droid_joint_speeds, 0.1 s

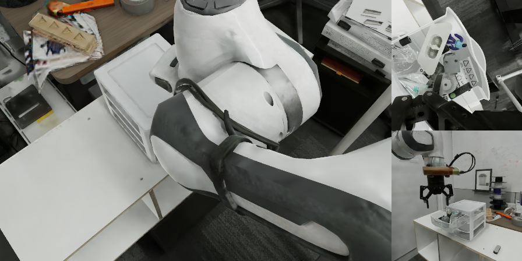R joints 6 -4 -11 -130 -3 126 -66, 501 -56 211, -2 -3 -100, -88 47 1, 89. Camera 315 141 786, 35 -30 -89, -65 -76 0

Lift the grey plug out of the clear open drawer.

[0.00, 0.09, 0.01, 0.09, 0.05, 0.01, -0.18, 0.01]
